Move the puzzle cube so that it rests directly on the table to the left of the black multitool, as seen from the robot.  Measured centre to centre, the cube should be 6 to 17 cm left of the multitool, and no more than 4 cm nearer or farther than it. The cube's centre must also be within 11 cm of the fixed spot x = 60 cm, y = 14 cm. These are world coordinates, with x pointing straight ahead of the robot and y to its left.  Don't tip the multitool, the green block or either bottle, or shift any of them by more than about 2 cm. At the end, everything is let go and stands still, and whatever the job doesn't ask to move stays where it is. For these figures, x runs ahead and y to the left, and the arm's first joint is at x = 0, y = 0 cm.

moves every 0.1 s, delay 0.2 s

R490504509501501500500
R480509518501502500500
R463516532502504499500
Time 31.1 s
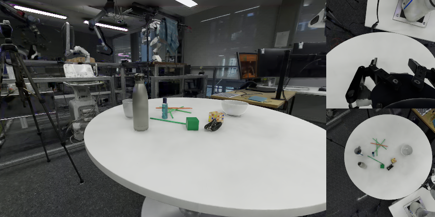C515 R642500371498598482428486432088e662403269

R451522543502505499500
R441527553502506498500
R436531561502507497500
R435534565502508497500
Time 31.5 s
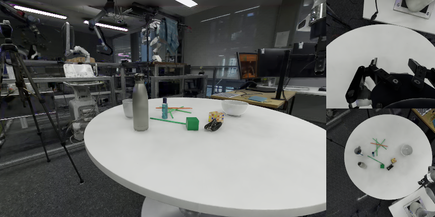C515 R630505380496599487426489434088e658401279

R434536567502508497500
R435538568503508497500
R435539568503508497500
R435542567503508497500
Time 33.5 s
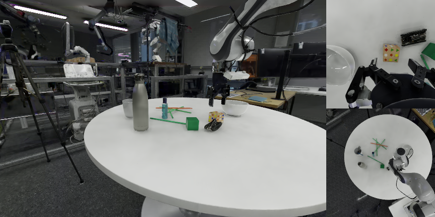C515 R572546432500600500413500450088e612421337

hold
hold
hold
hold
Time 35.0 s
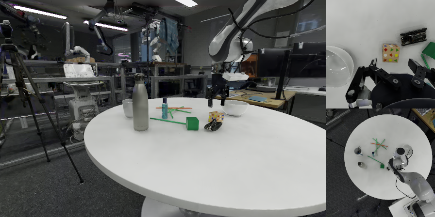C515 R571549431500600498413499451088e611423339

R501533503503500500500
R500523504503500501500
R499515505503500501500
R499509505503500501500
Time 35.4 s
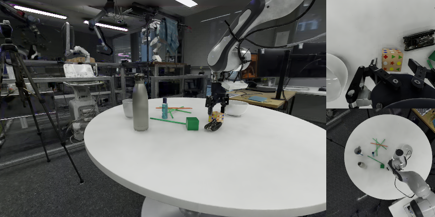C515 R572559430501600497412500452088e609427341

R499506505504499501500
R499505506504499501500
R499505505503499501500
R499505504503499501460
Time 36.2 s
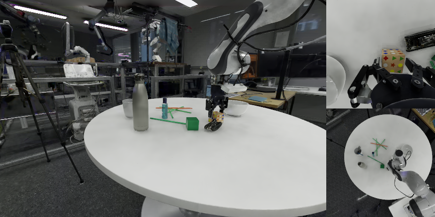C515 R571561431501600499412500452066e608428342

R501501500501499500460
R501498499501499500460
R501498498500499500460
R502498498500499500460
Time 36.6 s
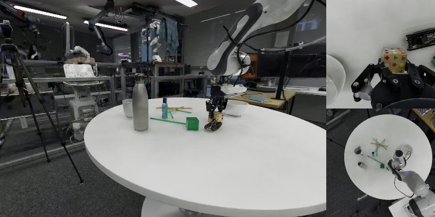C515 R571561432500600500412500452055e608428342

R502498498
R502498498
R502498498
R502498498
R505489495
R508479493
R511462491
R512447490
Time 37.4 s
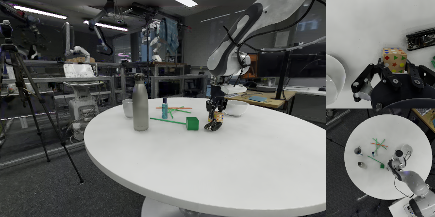C515 R572561432500600500412500452055e609428342

R513443490
R513446488
R511462489
R510478490498500497490
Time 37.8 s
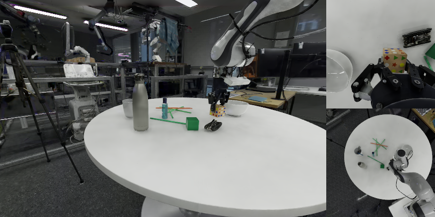C515 R573550431498600501412499452055e612422338

R508490491498500497490
R508496493498500496490
R507496494498500496490
R506495495499500497490
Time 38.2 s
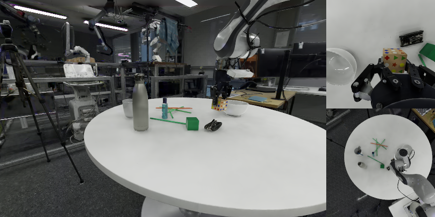C515 R574543430497600501412498452055e615418334

R504494497
R502494497
R501496498
R501498498
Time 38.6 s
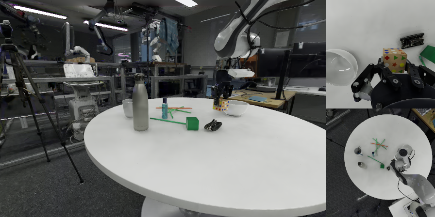C515 R575543429500600500413500451055e615418334

hold
hold
hold
hold
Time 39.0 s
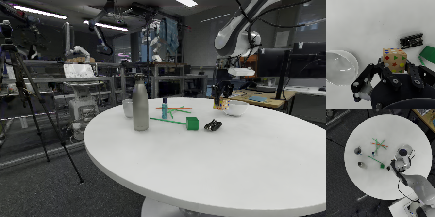C515 R575542428500600500413500452055e615417333

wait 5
R493491496500502500490
R487482490500504500490
R477470480500507500490
R469461470499509500490
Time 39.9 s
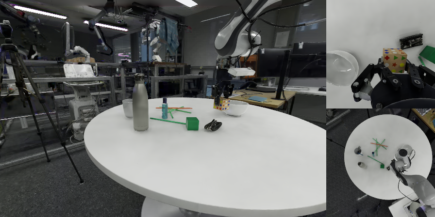C515 R574541428500600500412500453055e615416332

R462457460499511500490
R458456453499513500490
R455462449499513499490
R454468446499514499490
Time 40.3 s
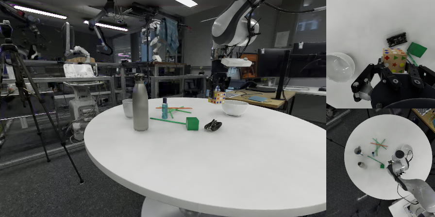C515 R562529419500600501407500463054e616412325

R452482445499514499490
R450493445499514500490
R454517449499514500490
R458536455499514499490
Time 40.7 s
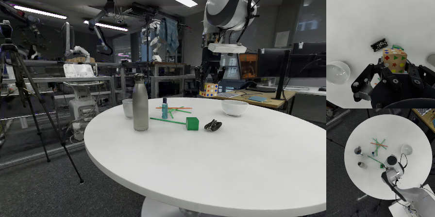C515 R549521405500600501403500475054e616408318

R470557470500514499490
R477572484501514500490
R486579496501514500490
R490580501500513501490
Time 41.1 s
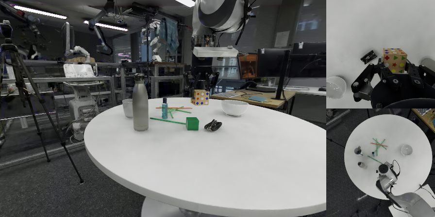C515 R537529390501600500401501489054e612410315

R491568503500509502490
R490556503500506502490
R490540503500503503490
R489529502499502503490
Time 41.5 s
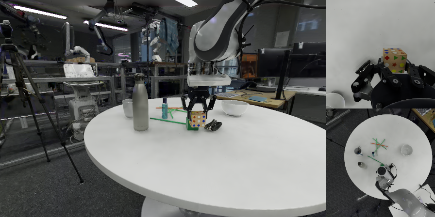C515 R537550389503600500400503499054e603416320

R489520503499502503490
R490515503499501503490
R490511504499501503490
R490509504499501503490
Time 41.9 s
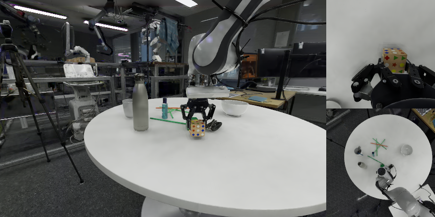C515 R537558389503600501400503501054e599420322

R489507504499501503490
R489507504499501503490
R490507504499501503490
R492507504
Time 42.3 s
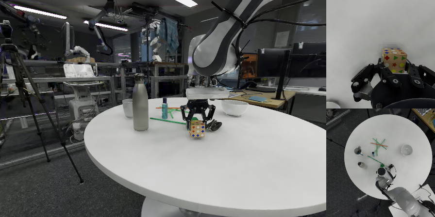C515 R536559389502600500400502502054e599421323

R495506504
R497503503
hold
hold
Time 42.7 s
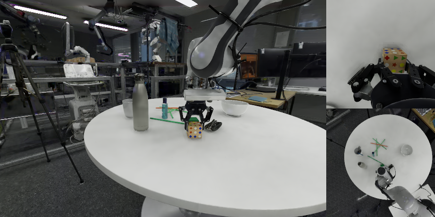C515 R534561390501600500400501503054e598422324

R500498499
R501498498
R502499498
R502499498
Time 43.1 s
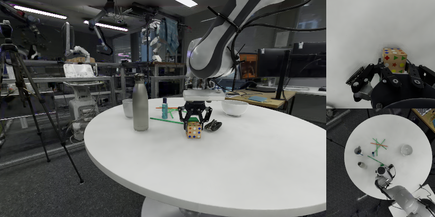C515 R534561390500600500400500502054e597422324

R502499498
R502499498
R502499498
R502499498
R502498498500500500534
R502498498500500500534
R502498499500500500534
R501497499500500500527
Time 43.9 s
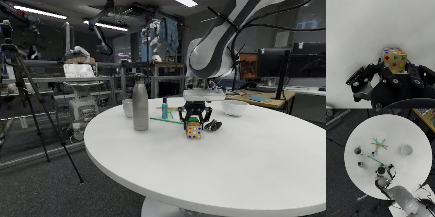C515 R534561390500600500400500502058e597422324

R501488499500500500517
R501479499500500500508
R503462497
R505448495
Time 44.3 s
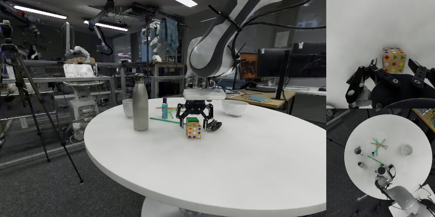C515 R533560390500600500400500502088e598421323

R509439492
R512435489500500497500
R515445487500500496500
R517455485500501496500
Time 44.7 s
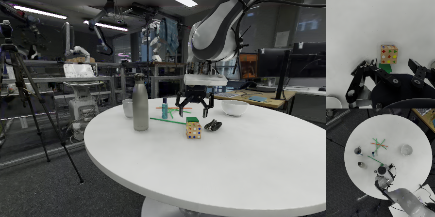C515 R532543389497600500400497501088e605415319

R515474489501502496500
R513489493501502496500
R510498497501502496500
R508502500500502496500
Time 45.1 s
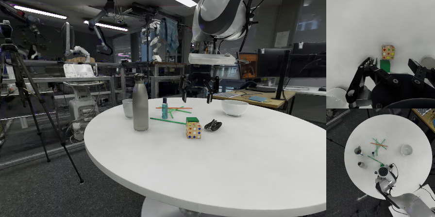C515 R534532386497600499400497500088e612409314

R506502502501502496500
R505501503501502496500
R504501502501502496500
R502500501
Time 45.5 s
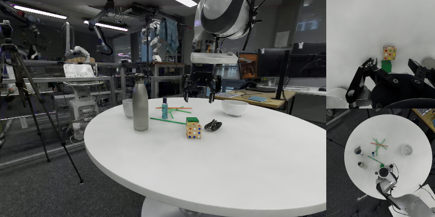C515 R536532385498600500400498501088e613408313

hold
R498500502
R498500503
R498500502
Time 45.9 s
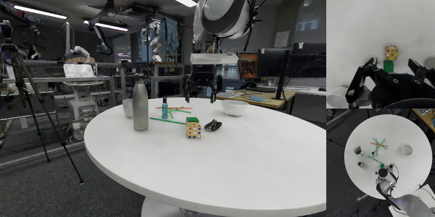C515 R537532385500600500400500502088e613408313

R498501502
R498502501
R499502501
R499502501
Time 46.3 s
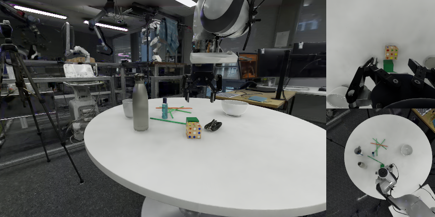C515 R537531386501600500400501502088e612408313

hold
hold
hold
hold
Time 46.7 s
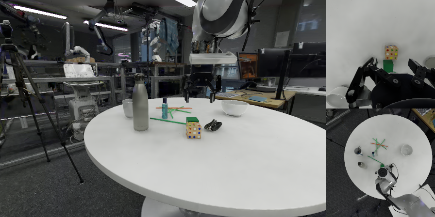C515 R537532386501600500400501502088e612409313

hold
hold
hold
hold
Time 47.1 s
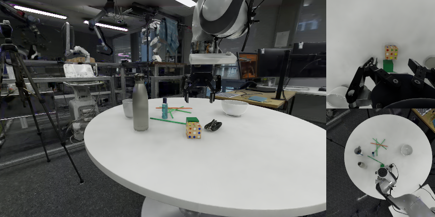C515 R537532386501600500400501502088e612409313

hold
hold
hold
hold
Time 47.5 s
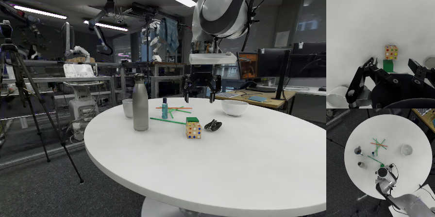C515 R537532386501600500400501502088e612409313

hold
hold
hold
hold
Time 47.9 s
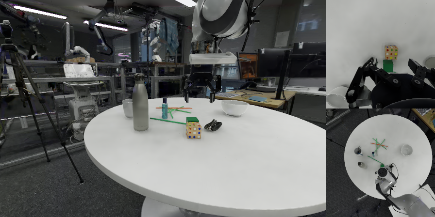C515 R537532386501600500400501502088e612409313

done
